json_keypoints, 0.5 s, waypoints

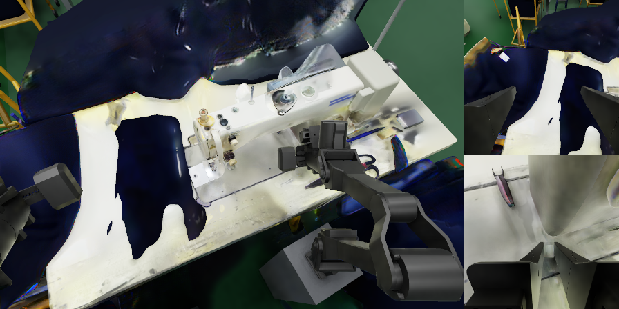R 265 -360 18, 59 -23 -77, -37 -93 0, 11. L 348 231 280, 76 0 -65, 0 -100 0, 86. Camera 45 -3 718, 40 -21 -89, -47 -88 0
{"right": {"points": [194.5, -332.0, 110.5, 270.9, -345.4, 17.6, 259.3, -374.4, 17.5]}, "left": {"points": [256.6, 230.9, 358.3, 347.5, 177.7, 280.1, 347.6, 283.7, 279.9]}}

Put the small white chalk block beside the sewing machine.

{"right": {"points": [188.9, -329.4, 119.0, 264.4, -344.7, 26.0, 254.5, -369.4, 25.8]}, "left": {"points": [256.5, 230.7, 358.4, 347.5, 177.5, 280.4, 347.7, 283.5, 280.3]}}
